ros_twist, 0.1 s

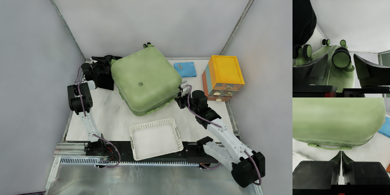R 272 -148 185, 74 55 -40, 60 -80 0, 0. L 578 298 182, 91 -42 -6, 7 -1 100, 78. Camera -161 2 956, 49 3 -87, 1 -100 -3

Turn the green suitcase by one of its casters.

right_twist: {linear: {x: 0.025, y: 0.021, z: -0.036}, angular: {x: -0.02, y: 0.06, z: -0.01}}
right_gripper: {position: 0.000}
left_twist: {linear: {x: 0.000, y: 0.000, z: 0.000}, angular: {x: 0.00, y: 0.00, z: 0.00}}
left_gripper: {position: 0.079}
